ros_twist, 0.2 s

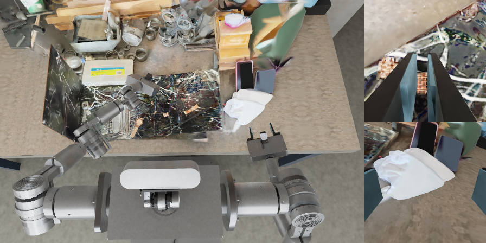R 312 -409 137, 93 1 -37, 13 -95 29, 82. L 626 114 21, 56 -31 -77, -50 -87 -1, 8. Camera -8 -44 1207, 32 0 -95, -2 -100 0

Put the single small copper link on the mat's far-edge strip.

right_twist: {linear: {x: 0.000, y: 0.000, z: 0.000}, angular: {x: 0.00, y: 0.00, z: 0.00}}
right_gripper: {position: 0.082}
left_twist: {linear: {x: 0.004, y: 0.000, z: 0.003}, angular: {x: 0.00, y: 0.00, z: 0.00}}
left_gripper: {position: 0.003}
